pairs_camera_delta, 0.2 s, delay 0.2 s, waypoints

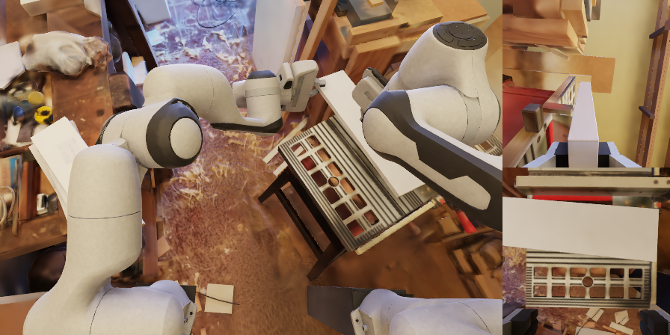R 290 -78 662, 1 38 93, 52 79 -33, 77. L 223 -259 931, 98 -13 12, 5 -46 -89, 15. Camera 852, 0 -37 -93

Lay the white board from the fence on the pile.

R: position x=-1 y=-1 z=+1 rotation rx=+0.0 ry=+0.0 rz=+0.4 grip=+1 | L: position x=+2 y=-1 z=+4 rotation rx=-0.1 ry=+0.2 rz=-0.3 grip=-15
